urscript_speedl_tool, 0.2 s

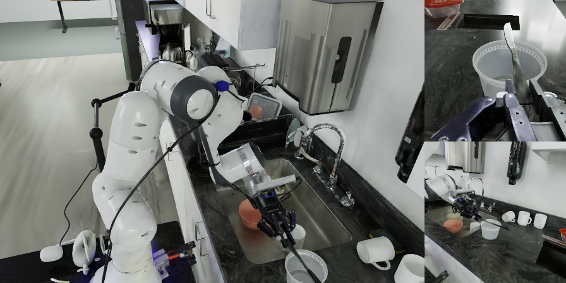R 232 752 629, 34 36 -87, -93 0 -36, 19. Camera 841, 0 53 85, 100 0 0

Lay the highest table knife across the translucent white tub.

speedl(in_tool([-0.002, 0.000, 0.001, 0.00, 0.00, 0.00]), a=5)
rq_move(254)
